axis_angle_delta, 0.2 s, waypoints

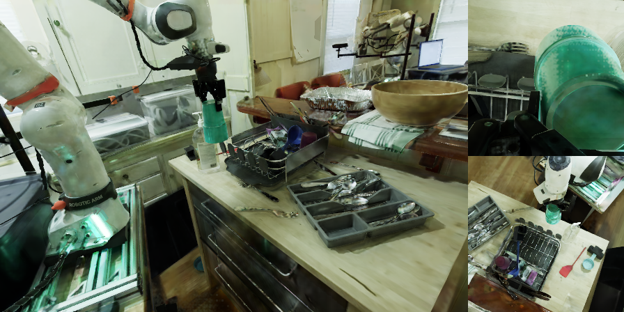R 415 103 303, 2 1 -100, -38 92 0, 68. Camera 203 -671 490, 30 85 -43, 92 -38 -10

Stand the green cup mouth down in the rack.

position: 4.3 2.3 -0.1; rotation: -0.58 0.81 -0.09 1.3; gripper: 2.8
